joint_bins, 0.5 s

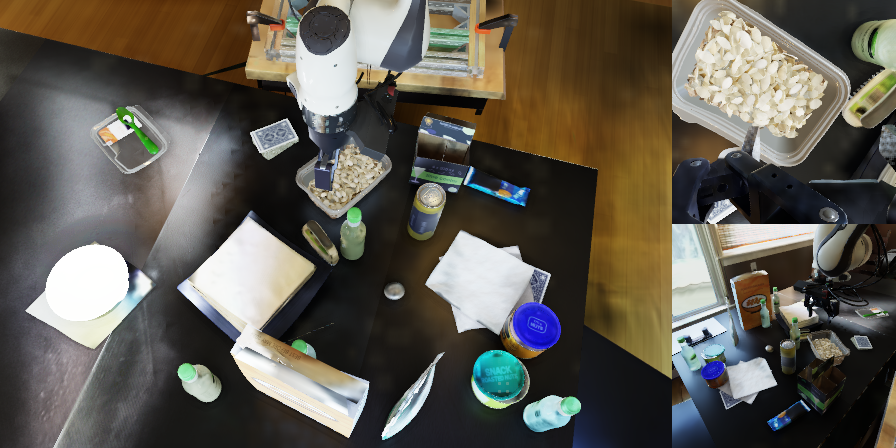R joints 5 4 -13 -148 3 151 87, 438 -56 160, -1 2 -100, 99 -12 -1, 88. Camera 970 6 1001, -44 -5 -89, -10 99 0

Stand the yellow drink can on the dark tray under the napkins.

143 130 145 140 127 118 144 255
